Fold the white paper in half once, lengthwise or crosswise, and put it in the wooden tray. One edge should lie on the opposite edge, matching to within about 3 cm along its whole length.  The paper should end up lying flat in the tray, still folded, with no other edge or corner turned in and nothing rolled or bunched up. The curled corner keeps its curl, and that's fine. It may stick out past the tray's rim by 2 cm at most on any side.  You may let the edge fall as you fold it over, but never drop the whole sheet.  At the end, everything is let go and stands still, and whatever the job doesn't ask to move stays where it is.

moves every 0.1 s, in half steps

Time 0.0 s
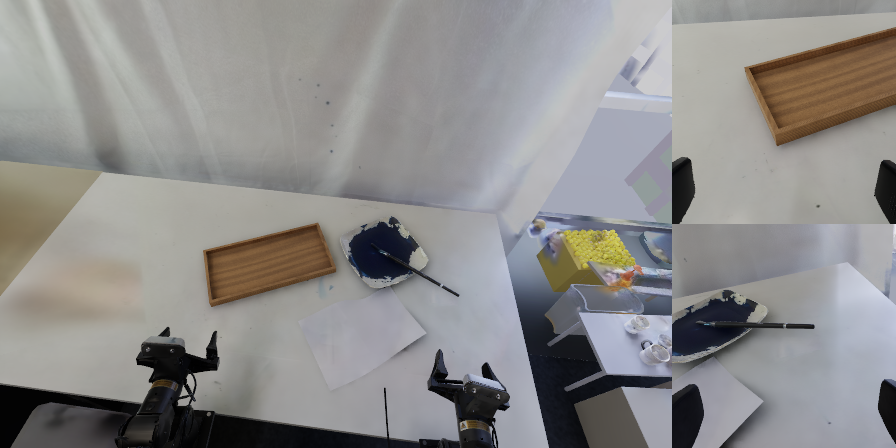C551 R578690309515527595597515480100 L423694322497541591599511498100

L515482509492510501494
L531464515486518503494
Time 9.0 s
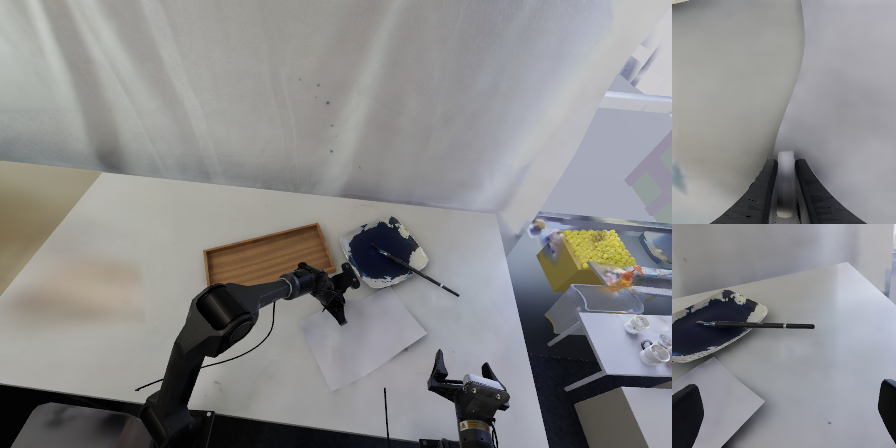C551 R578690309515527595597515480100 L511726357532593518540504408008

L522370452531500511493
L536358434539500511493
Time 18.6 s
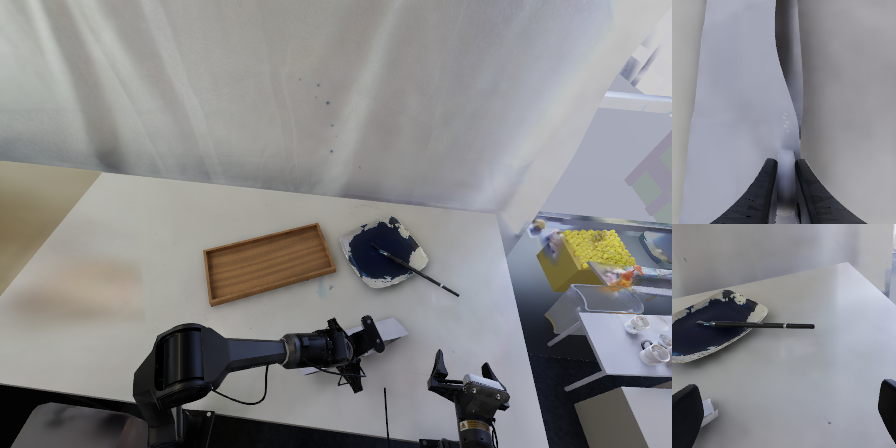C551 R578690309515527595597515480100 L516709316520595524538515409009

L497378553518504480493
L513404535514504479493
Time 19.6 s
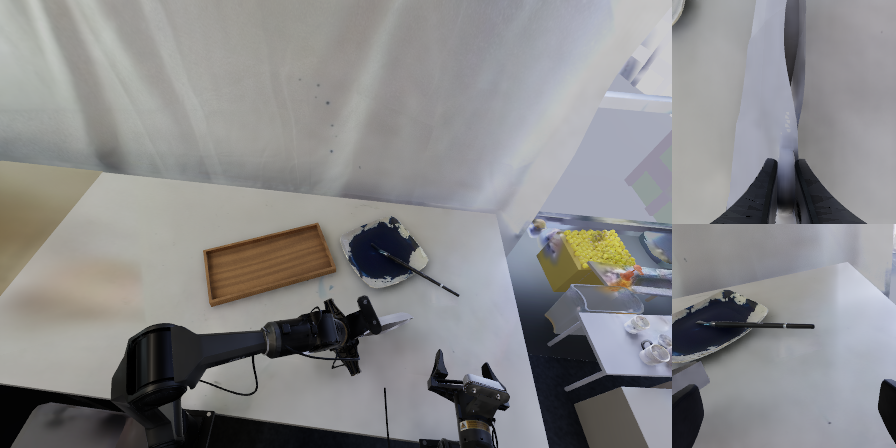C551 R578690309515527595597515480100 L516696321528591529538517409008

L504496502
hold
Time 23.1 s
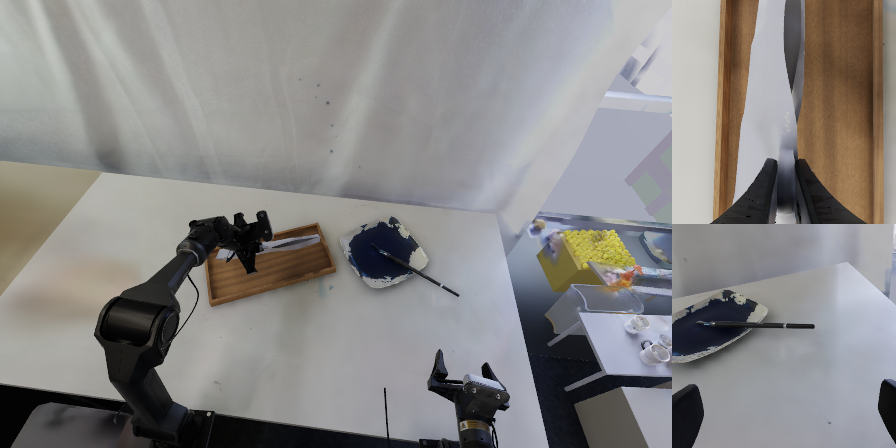C551 R578690309515527595597515480100 L453695383526587541531533411008

L467562531496500498493
L479574516494500497493
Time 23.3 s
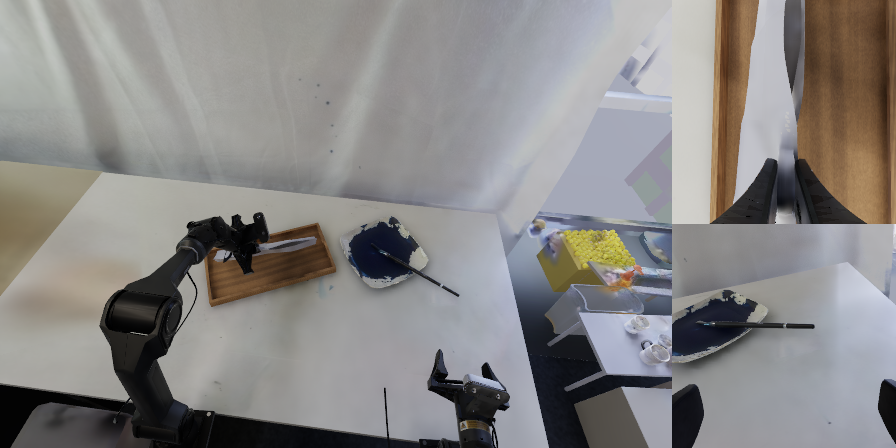C551 R578690309515527595597515480100 L450700385526588541531532410008

L494580499491500495493
L503582486487498493493
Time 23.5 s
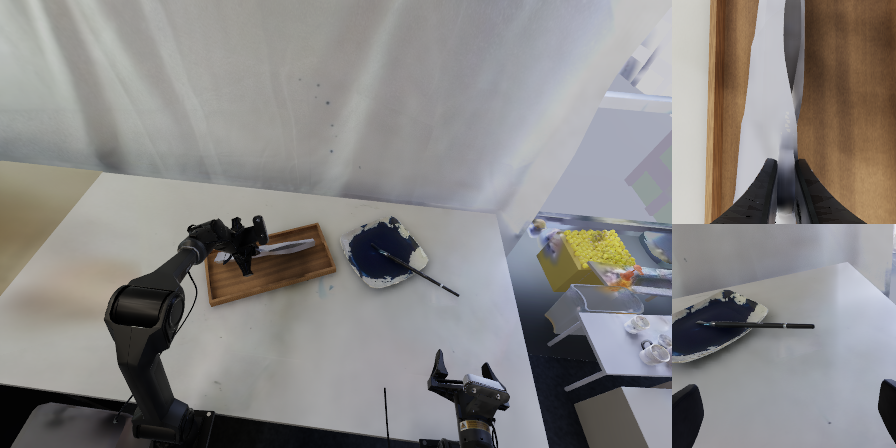C551 R578690309515527595597515480100 L449705386527588540531531410008

L506582475483498491493
L507572471481498492493
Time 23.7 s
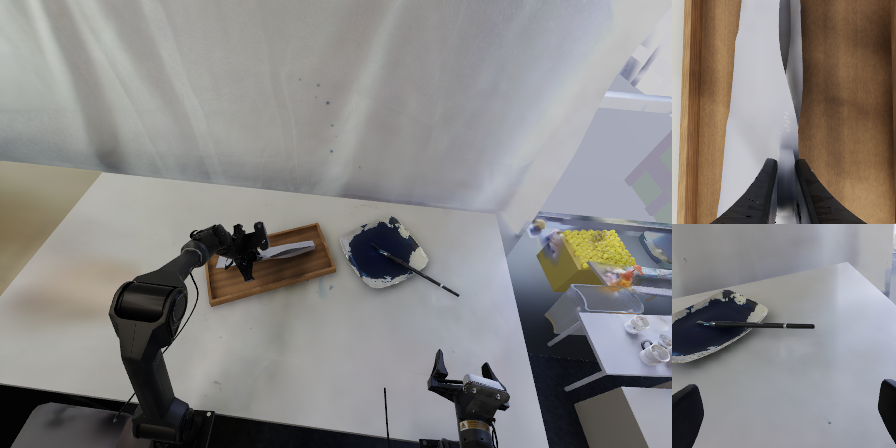C551 R578690309515527595597515480100 L450711384528589537531528409008

L507560471483498491493
L508550473485498493493
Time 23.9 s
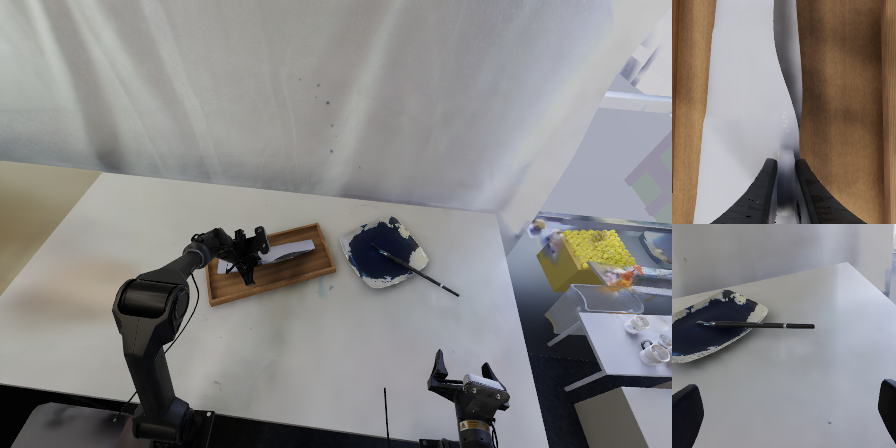C551 R578690309515527595597515480100 L450715383530589534531524408008

L508544477486498495493
L506538481488498495493
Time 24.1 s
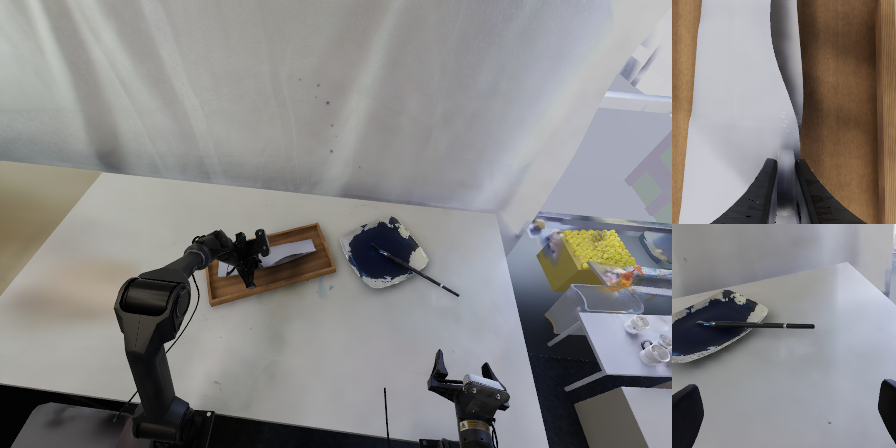C551 R578690309515527595597515480100 L450717382530590532532522408008

L506534481488498495493
L506532481490498495493
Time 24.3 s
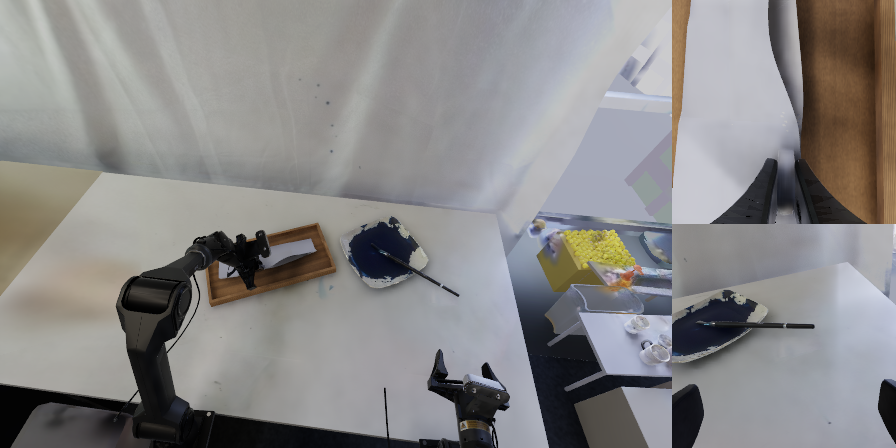C551 R578690309515527595597515480100 L451718381530590531532521407008

L506532481488498495493
L504532482488498495493
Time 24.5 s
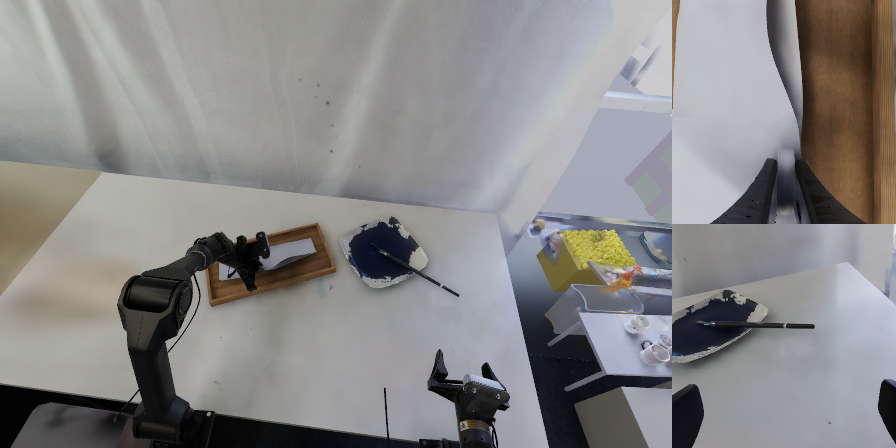C551 R578690309515527595597515480100 L451719381531590530532520407008

L504532482488498495493
L505524484490498495493
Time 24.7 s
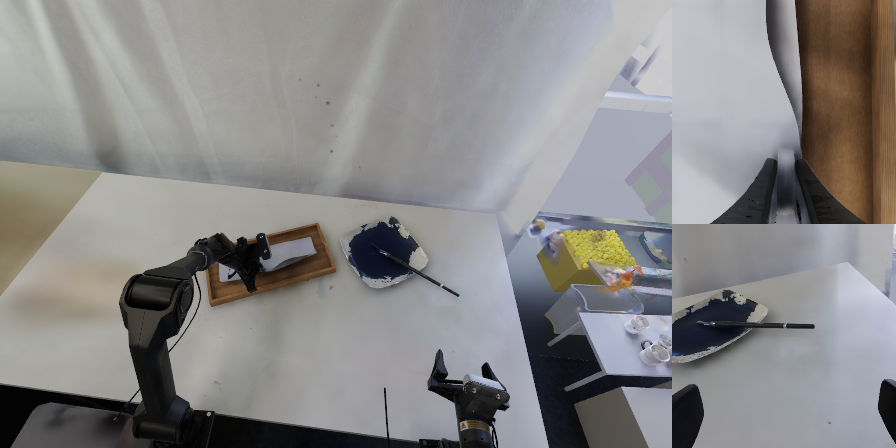C551 R578690309515527595597515480100 L451721381531591528532518407008

L505518484492498497493
L505516486492498497493
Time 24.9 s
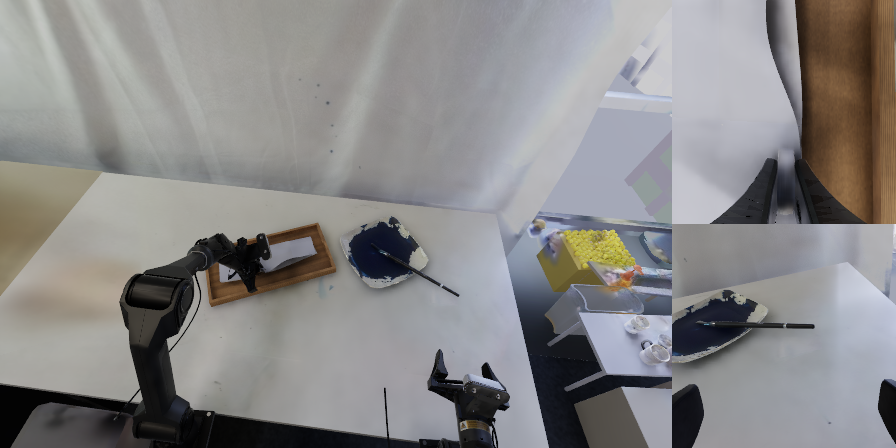C551 R578690309515527595597515480100 L451722381531591528532518407008

L503514486492498497493
L503514486492498497493
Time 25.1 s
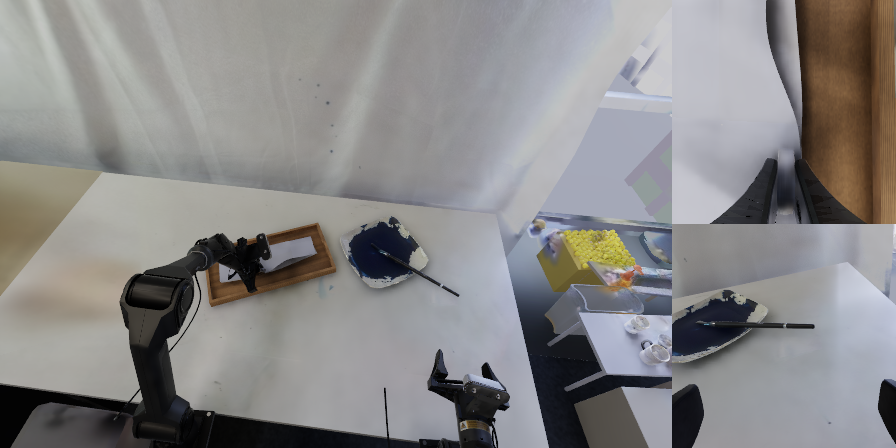C551 R578690309515527595597515480100 L451722380531591528532518407008

L505514486494498497493
L503512488494498497493
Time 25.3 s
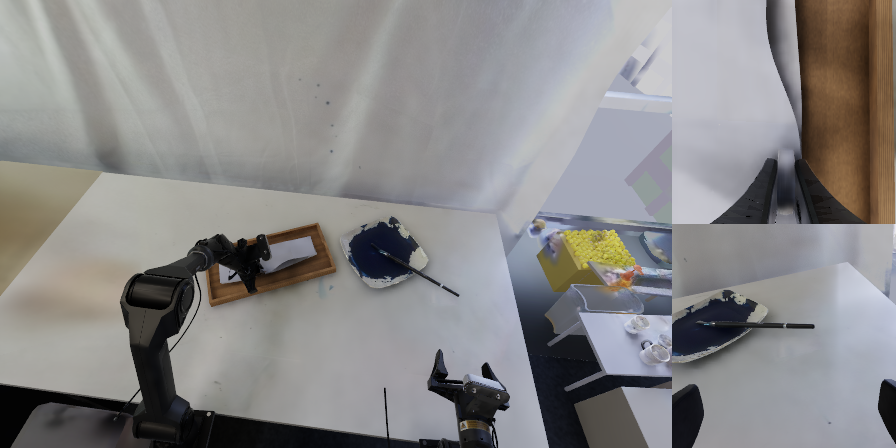C551 R578690309515527595597515480100 L451722380531591527533517407008

L501510490
L501504494
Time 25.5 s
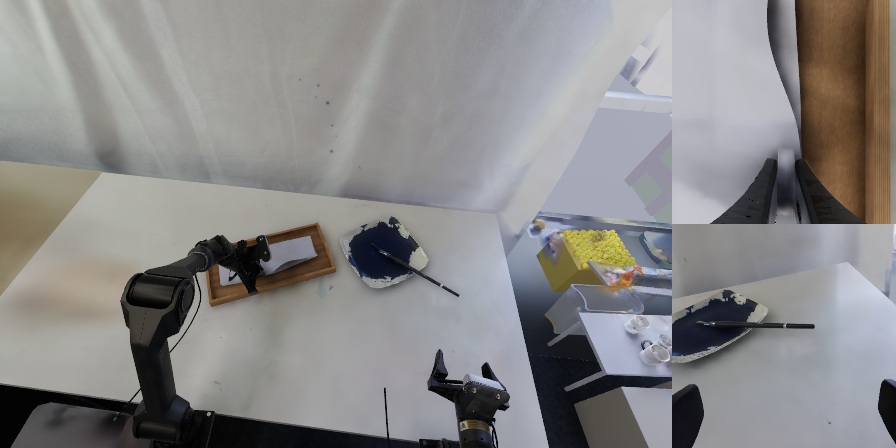C551 R578690309515527595597515480100 L451723379532591526534515407008

hold
hold
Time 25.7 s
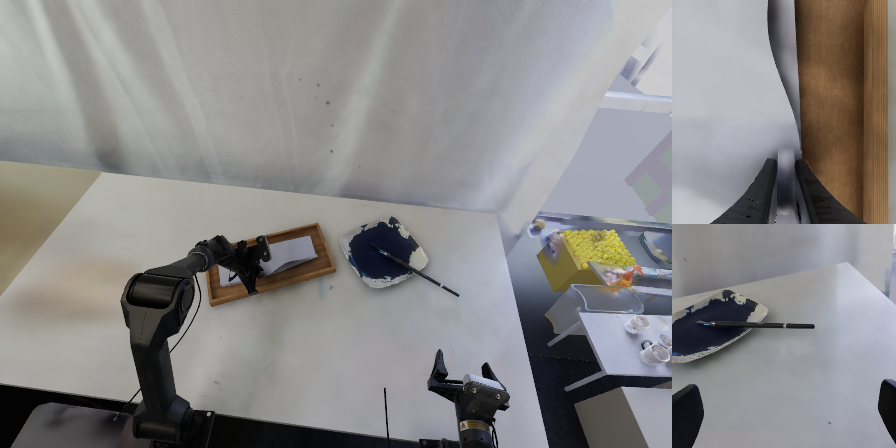C551 R578690309515527595597515480100 L451723379532591526534515407008

L500500500500500500519
L500500500500500500519
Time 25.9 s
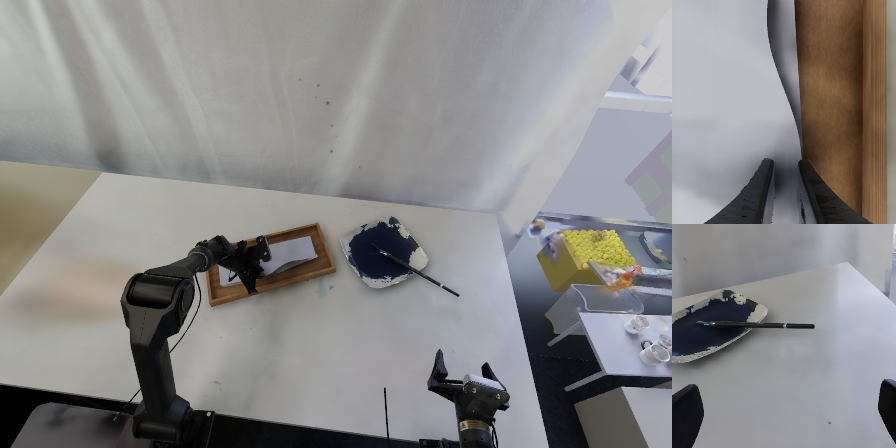C551 R578690309515527595597515480100 L451723379532591526534514407018

L500500500500500500514
hold
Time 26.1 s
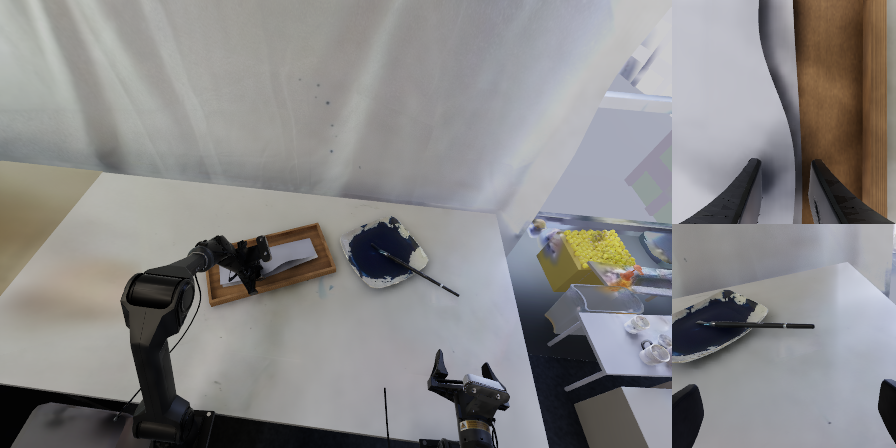C551 R578690309515527595597515480100 L451723379532591526534514407026

hold
hold
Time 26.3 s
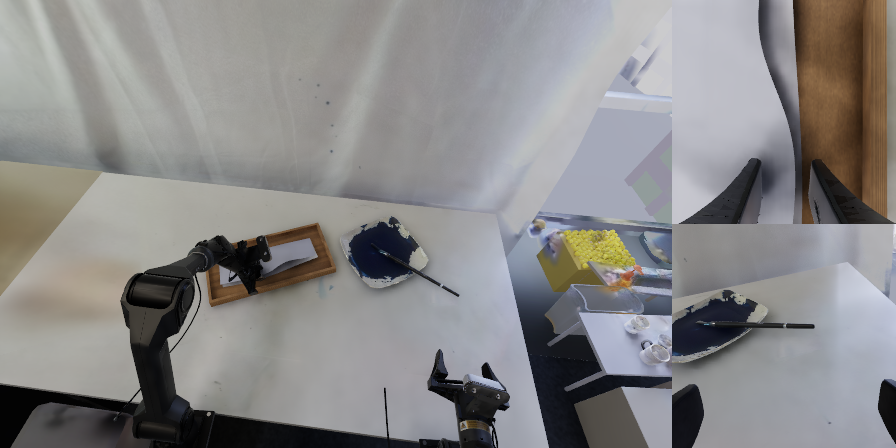C551 R578690309515527595597515480100 L451723379532591526534514407026

hold
L498488498
L497478494502500502500
L493450485506500501505
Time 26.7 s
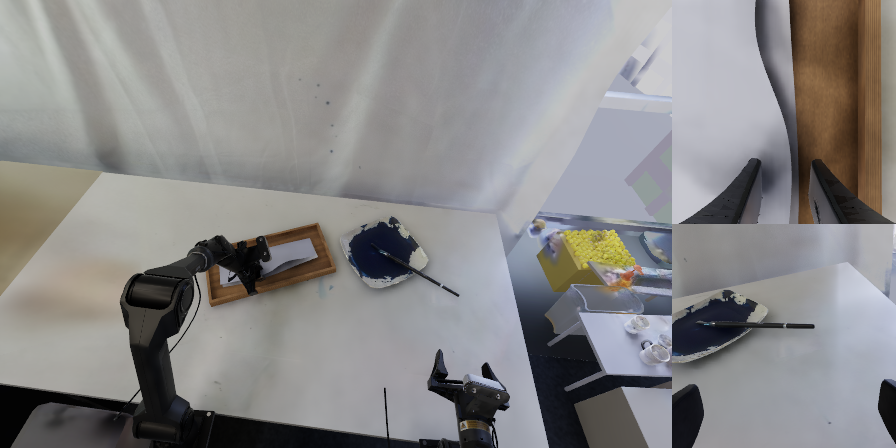C551 R578690309515527595597515480100 L451723378532591525534514407026

L490424479510502503505
L485400467514502503509
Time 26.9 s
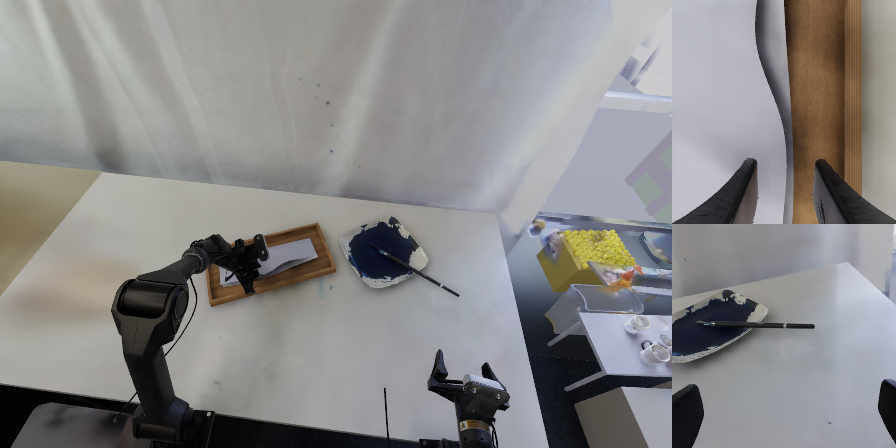C551 R578690309515527595597515480100 L451716376532590528533517407032

L482390457518502502507
L481390449520500500510
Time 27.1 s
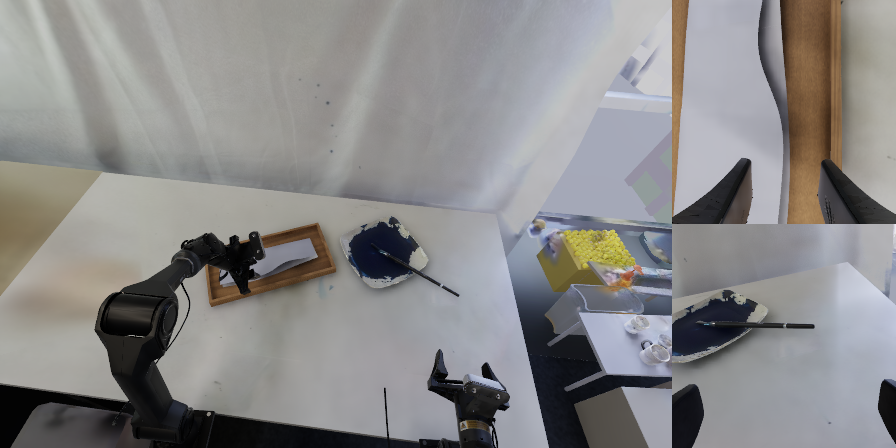C551 R578690309515527595597515480100 L449707373532589532532522408038

L481396447520500500507
L486420459514500501505
